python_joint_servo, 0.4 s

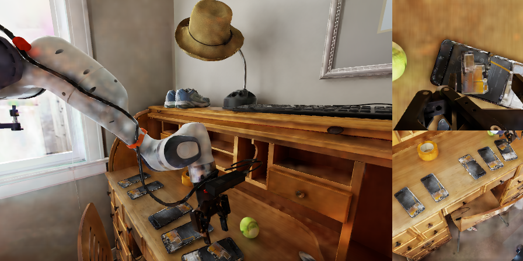R joints -32 49 0 -84 -29 135 -90, 594 -439 239, -8 -35 -93, -98 20 1, 68. Camera 232 -642 638, 78 60 -19, 61 -79 0
arm.servo_j([-0.555, 0.850, 0.006, -1.470, -0.502, 2.358, -1.568])
arm.gripper.move(0.068)

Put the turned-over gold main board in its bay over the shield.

arm.servo_j([-0.789, 0.975, 0.230, -1.288, -0.228, 2.222, -1.881])
